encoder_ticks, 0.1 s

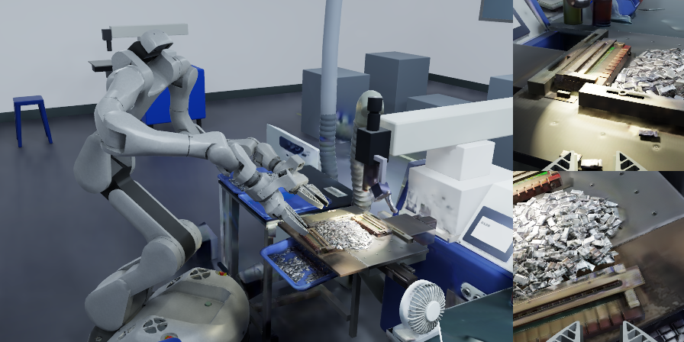R joints 9 -71 -75 -110 96 -35 -16, 611 -181 80, 56 36 -74, 39 -91 -15, 24. L joints 64 14 -1 -109 -6 25 -22, 602 154 25, 84 -39 -38, -42 -91 1, 23. Camera 955 -1619 811, -31 89 -34, 94 33 0
2154,1239,1193,794,3145,1649,1863,24,2777,2205,2039,810,1983,2334,1793,23

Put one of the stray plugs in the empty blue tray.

2154,1239,1193,794,3145,1649,1863,25,2762,2201,2047,826,1989,2331,1799,23
